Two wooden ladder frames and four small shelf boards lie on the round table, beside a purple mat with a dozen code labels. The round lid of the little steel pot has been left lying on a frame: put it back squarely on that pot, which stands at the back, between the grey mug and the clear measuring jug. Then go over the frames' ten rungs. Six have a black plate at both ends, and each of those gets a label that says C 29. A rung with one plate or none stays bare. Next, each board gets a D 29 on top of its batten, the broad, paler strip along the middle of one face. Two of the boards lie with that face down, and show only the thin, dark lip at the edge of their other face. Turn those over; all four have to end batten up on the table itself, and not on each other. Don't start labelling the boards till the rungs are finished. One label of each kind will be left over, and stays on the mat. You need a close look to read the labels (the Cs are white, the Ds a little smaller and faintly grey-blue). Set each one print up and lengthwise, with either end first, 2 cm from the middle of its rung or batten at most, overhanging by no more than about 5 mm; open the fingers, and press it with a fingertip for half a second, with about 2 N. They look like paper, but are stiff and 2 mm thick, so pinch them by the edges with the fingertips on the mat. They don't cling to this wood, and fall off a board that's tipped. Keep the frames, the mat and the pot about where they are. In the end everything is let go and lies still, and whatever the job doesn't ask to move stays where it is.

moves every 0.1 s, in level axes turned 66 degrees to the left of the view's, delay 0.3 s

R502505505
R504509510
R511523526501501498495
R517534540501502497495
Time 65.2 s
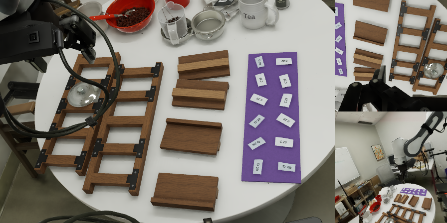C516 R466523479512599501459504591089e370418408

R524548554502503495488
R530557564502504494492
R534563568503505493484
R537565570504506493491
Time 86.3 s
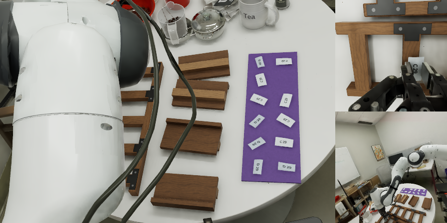C516 R513605539504600502403504476020e449485450

R501500502499498503490
R500499502499498502490
R500498502500498502490
R500497501500498502490
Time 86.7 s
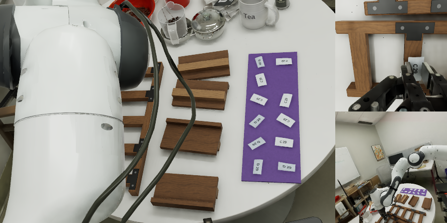C516 R513606539504600502403504475020e449487451

R501497500
R501497500
R501497500
hold
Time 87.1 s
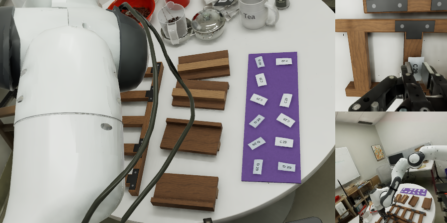C516 R513606540504600502403504475020e449488451

hold
hold
hold
hold
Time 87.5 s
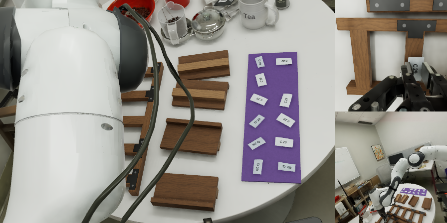C516 R513605540503600501404503473020e449488452

hold
hold
hold
hold
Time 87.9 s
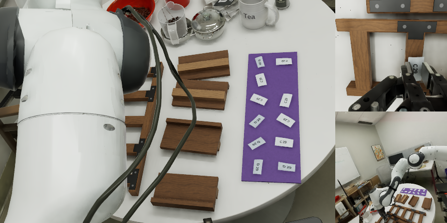C516 R513606540502600502404502473020e450489451

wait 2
R500503499
R500506499
R500507499
R500507499
R501505499500500500514
R502503500500500500513
R503501500500500499513
R503500500
R504498501
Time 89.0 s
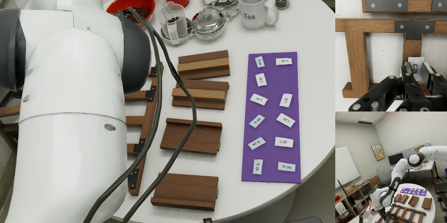C516 R513607539501600501404502473024e450489451

R504496501
R510496503
R514496505
R515498506
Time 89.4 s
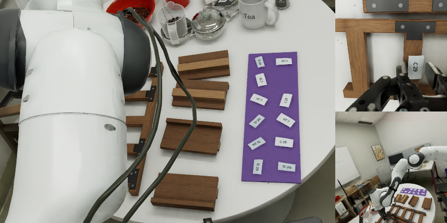C516 R513607539502600502404502473034e450490451

R514501508
R509504508
R504506507
R501505506
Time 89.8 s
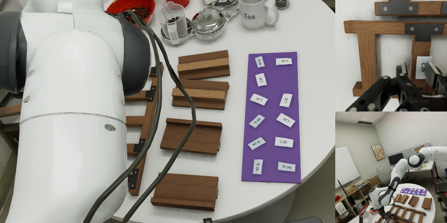C516 R517605540502600502404503473034e449491452

R500504504
R500501503
R500500502
R500500502
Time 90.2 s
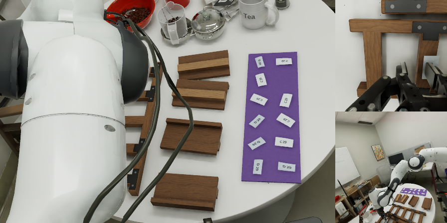C516 R519607541502600502404503473034e449494453

R500500502
hold
hold
hold
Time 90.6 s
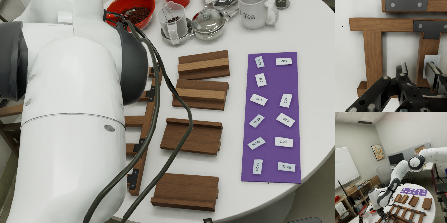C516 R519606541502600502404502473034e449495454

hold
hold
hold
hold
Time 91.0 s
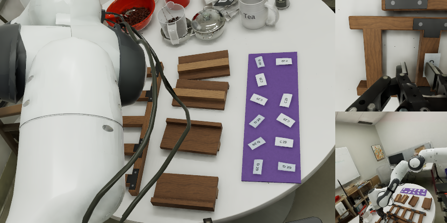C516 R519607542502600501404502473034e448495454

hold
R499501500
R499502499
R499503499
R499504499
R499504499
R499504500
R499505500
R500505501
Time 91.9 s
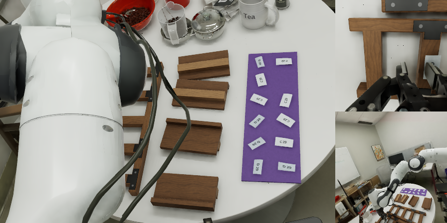C516 R519607541502600501404502473034e448496454

R500505501
R500505501
R500504501
R500504501
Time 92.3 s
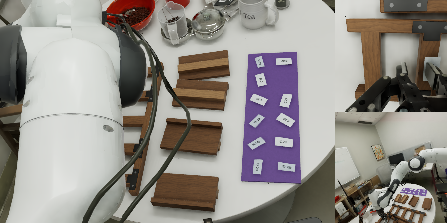C516 R518608541502600501404502473034e448496454

R500503501
R500501501
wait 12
R500501500
R500502500
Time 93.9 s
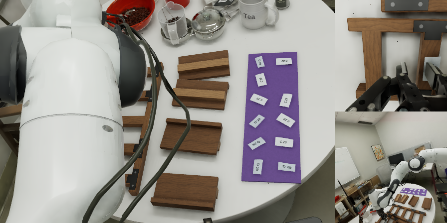C516 R519608541502600501404502473034e448496454

R501502500
R502502501
R503502501
R503503501
R503503501
R503504501
R503504501
R503504501
R503504501
R503504501
R503502501
R503501501
R503501501
R503501501
R503501501
R503501501
R503501501
R503501501
R503501501
R503501500
R502501500
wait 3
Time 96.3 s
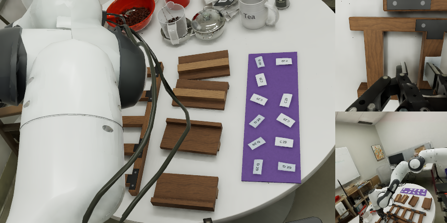C516 R519608542502600502404503473034e448497455

R500501498
R500501498
R500501498
R500501498
R500501498
R500497499
R499492499
R499484499
R499475499
R499462499
R498450498
R504448475
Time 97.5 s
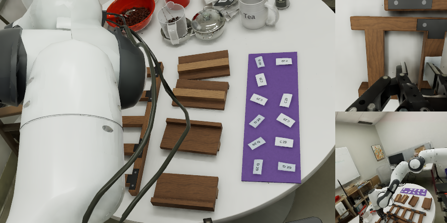C516 R520608542503600502404503473034e448496455

R508452452498500502500
R513465423497499503500
R517477405497499504500
R517486397497499504500
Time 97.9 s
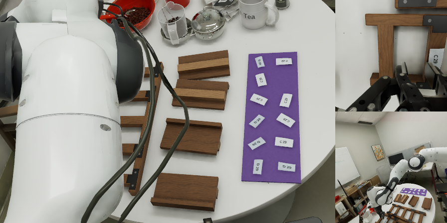C516 R523600543505600504404506474034e449492453

R514490398498499503500
R512491401498499503500
R511491404498498502500
R512490406498498502500
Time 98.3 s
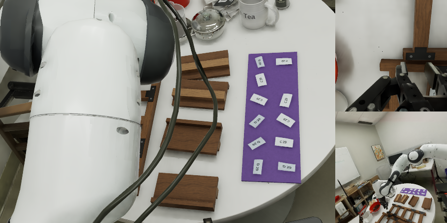C516 R534597519503600502403504475034e454483440

R513490407498498502500
R513489408498498502505
R514488409498498502505
R515486410498498501506
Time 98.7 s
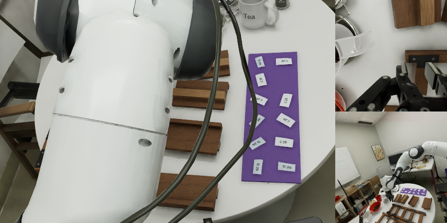C516 R543599491502600502403502475034e457479426

R516485412
R516484413
R518484414
R520485414
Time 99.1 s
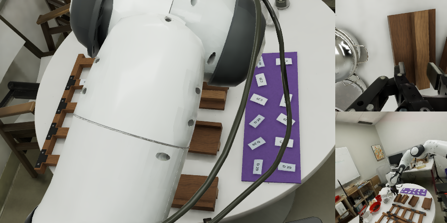C516 R552600463501600500403501474039e458478414

R523487415
R520501426
R518516437500499503500
R511527459501499503500
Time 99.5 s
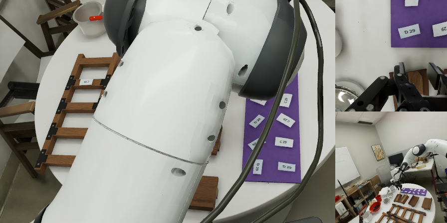C516 R560599435502600500404502474039e458478404

R507533476501499503500
R504529490501499503500
R503521497
R503512499
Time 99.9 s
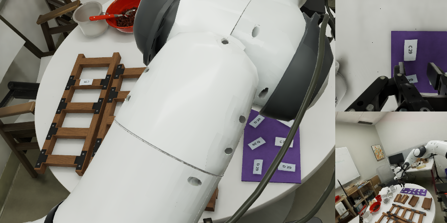C516 R566604415502600499404502473039e459484398

R502505500
R501500499
R500498499
R500497499
